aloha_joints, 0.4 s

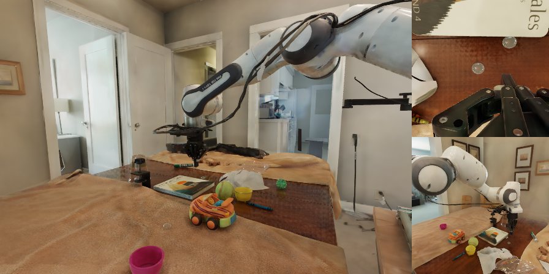R joints -16 57 12 -64 -15 120 83, 762 -126 62, 0 -5 -100, 100 9 -1, 0. Camera 193 556 289, 60 -79 -12, -80 -60 -1
[-0.278, 0.988, 0.209, -1.109, -0.269, 2.087, 1.450, 0.00]

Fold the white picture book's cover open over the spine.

[-0.271, 0.925, 0.207, -1.254, -0.272, 2.167, 1.487, 0.00]
